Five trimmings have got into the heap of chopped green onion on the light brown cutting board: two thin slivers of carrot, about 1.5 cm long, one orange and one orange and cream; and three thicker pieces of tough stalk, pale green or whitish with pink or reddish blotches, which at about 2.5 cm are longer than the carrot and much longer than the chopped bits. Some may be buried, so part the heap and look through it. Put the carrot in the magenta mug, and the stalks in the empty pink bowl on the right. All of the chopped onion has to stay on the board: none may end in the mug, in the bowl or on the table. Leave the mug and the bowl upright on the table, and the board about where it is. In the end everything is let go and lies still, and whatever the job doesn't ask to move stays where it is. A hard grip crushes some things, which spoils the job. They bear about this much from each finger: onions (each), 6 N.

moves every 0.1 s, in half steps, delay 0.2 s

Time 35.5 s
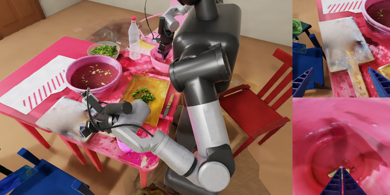C549 R534691507491599508568500573005e584575516 L443651352432557547558503581103e546627293

R502502500500500500509
R504502496
R504502498
R504502500
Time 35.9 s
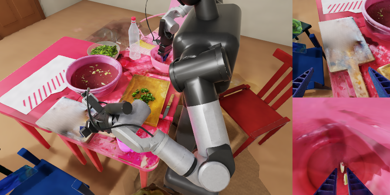C549 R535694508491599509569500572019e583577516 L443651352432557547558503581103e546627293

hold
hold
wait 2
R498482496 L507506511495498493460
R495464493 L515512524490496487460
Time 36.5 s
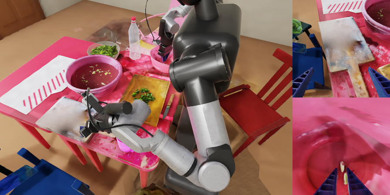C549 R535694508491599508569500572019e584576516 L443651352432557547558503581103e545627293

R486430485 L531520561481496472460
R484406480 L546532583471492457460
R479394476 L552530607468492451460
R481396474 L557536614468492447468
